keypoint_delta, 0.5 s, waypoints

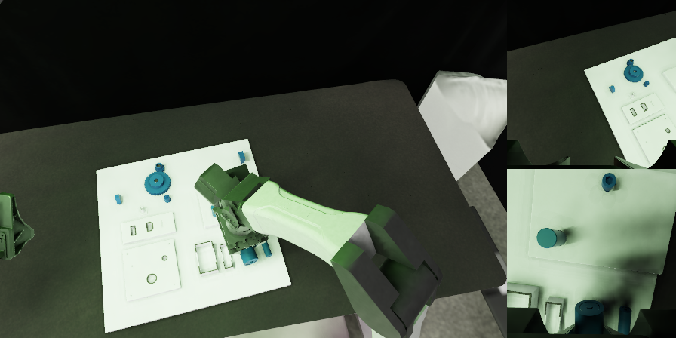R -18 794 274, -8 97 21, 93 0 36, 29. L -407 619 240, 13 72 68, 99 -2 -16, 51. Camera 827, 0 86 51, 100 0 0

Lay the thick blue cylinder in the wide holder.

R501480499525500513471500491 L502500500492502501501501498
